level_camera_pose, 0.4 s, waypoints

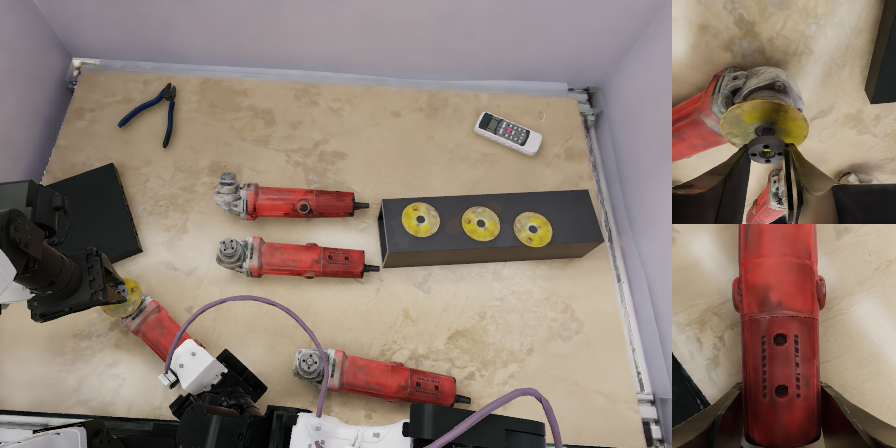R -176 790 73, -59 61 52, 66 0 75, 50. L -332 720 206, 1 100 -1, -30 1 95, 27. Camera 822, 2 91 41, 100 -2 0
R456698268441561552566500575050 L417680302501600499470501595027

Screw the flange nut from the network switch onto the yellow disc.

R457698269440561552566500575009 L417682302501600496470504595001
